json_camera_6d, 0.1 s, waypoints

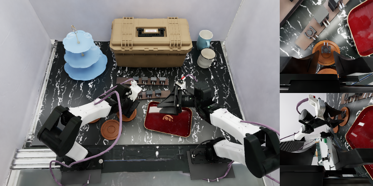R 99 64 854, -96 -2 29, 25 46 85, 58. L -63 83 1003, 37 4 93, 76 56 -33, 54. Camera 946, 0 -49 -87
{"right": {"position": [0.099, 0.064, 0.854], "rotation": [0.149, -0.889, 0.433, 0.248, 0.458, 0.854], "gripper": 0.058}, "left": {"position": [-0.063, 0.083, 1.003], "rotation": [0.537, -0.824, -0.179, 0.758, 0.565, -0.326], "gripper": 0.054}}

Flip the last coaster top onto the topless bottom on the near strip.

{"right": {"position": [0.099, 0.064, 0.854], "rotation": [0.151, -0.889, 0.433, 0.253, 0.458, 0.852], "gripper": 0.059}, "left": {"position": [-0.061, 0.080, 1.003], "rotation": [0.532, -0.824, -0.194, 0.758, 0.566, -0.325], "gripper": 0.055}}
